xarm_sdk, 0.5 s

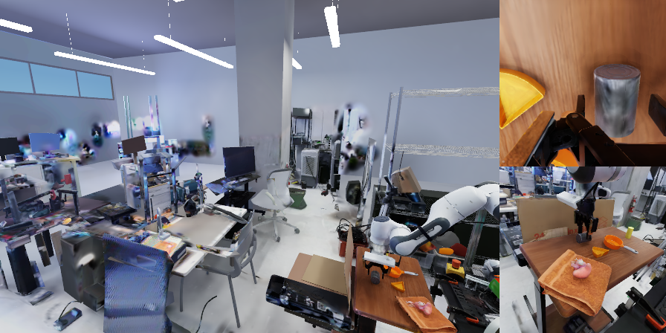R 663 83 37, -3 -9 -100, 100 -3 -3, 64. Camera 747 1379 888, 46 -86 -22, -88 -47 0
arm.set_servo_cartesian([663.2, 83.3, 36.7, -178.5, 5.2, 88.2])
arm.set_gripper_position(620)

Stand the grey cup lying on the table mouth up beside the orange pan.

arm.set_servo_cartesian([661.7, 81.3, 43.0, -179.8, -21.3, 89.5])
arm.set_gripper_position(622)
